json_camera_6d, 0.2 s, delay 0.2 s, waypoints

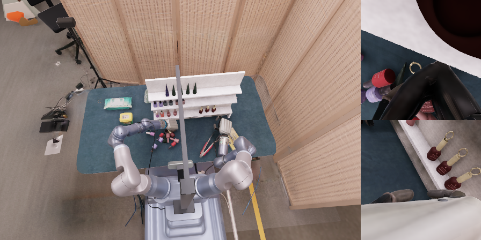R 244 15 1319, -62 -29 72, 38 -92 -5, 22, tips -11 94 114, -30 116 140, -36 77 107, -45 70 82, -59 66 70. L -79 87 1394, -19 62 76, 88 -23 41, 12, tips -1 93 109, 17 110 142, 21 79 91, 37 76 80, 50 77 62. Camera 1289, 0 -46 -89
{"right": {"position": [0.244, 0.015, 1.319], "rotation": [-0.683, -0.244, -0.688, 0.378, -0.925, -0.047], "gripper": 0.022, "thumb": [-0.011, 0.094, 0.114], "index": [-0.030, 0.116, 0.140], "middle": [-0.036, 0.077, 0.107], "ring": [-0.045, 0.070, 0.082], "little": [-0.059, 0.066, 0.070]}, "left": {"position": [-0.079, 0.087, 1.394], "rotation": [-0.425, -0.754, 0.501, 0.884, -0.227, 0.408], "gripper": 0.012, "thumb": [-0.001, 0.093, 0.109], "index": [0.017, 0.110, 0.142], "middle": [0.021, 0.079, 0.091], "ring": [0.037, 0.076, 0.080], "little": [0.050, 0.077, 0.062]}}

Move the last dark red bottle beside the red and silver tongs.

{"right": {"position": [0.243, 0.015, 1.319], "rotation": [-0.684, -0.243, -0.688, 0.377, -0.925, -0.048], "gripper": 0.027, "thumb": [-0.011, 0.095, 0.113], "index": [-0.030, 0.114, 0.139], "middle": [-0.036, 0.077, 0.107], "ring": [-0.045, 0.070, 0.082], "little": [-0.059, 0.066, 0.069]}, "left": {"position": [-0.079, 0.088, 1.395], "rotation": [-0.429, -0.751, 0.501, 0.883, -0.231, 0.409], "gripper": 0.000, "thumb": [-0.001, 0.093, 0.109], "index": [0.017, 0.110, 0.142], "middle": [0.021, 0.079, 0.091], "ring": [0.037, 0.076, 0.080], "little": [0.050, 0.077, 0.062]}}
